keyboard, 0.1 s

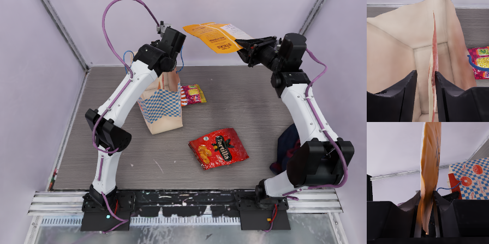R 187 469 583, -49 13 86, -1 99 -15, 15. L -104 569 592, -24 55 80, 97 20 15, 26. Camera 855, -1 87 50, 100 1 0

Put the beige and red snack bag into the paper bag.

R> x4 L> a1
